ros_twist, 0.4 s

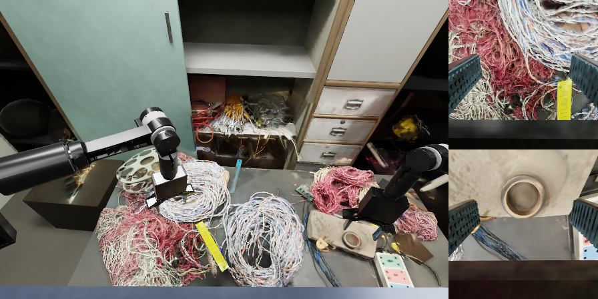R 434 -474 102, -9 4 -99, -38 -92 0, 84. L 505 186 165, 12 16 -98, 47 -88 -9, 84. Base. Camera 107 -1 836, 71 0 -70, 0 -100 0

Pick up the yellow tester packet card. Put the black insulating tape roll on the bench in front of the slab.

right_twist: {linear: {x: 0.000, y: 0.000, z: 0.000}, angular: {x: 0.00, y: 0.00, z: 0.00}}
right_gripper: {position: 0.084}
left_twist: {linear: {x: -0.074, y: -0.240, z: -0.125}, angular: {x: -0.17, y: -0.10, z: 0.15}}
left_gripper: {position: 0.084}
cmd_vel: {linear: {x: 0.000, y: 0.000}, angular: {z: 0.000}}
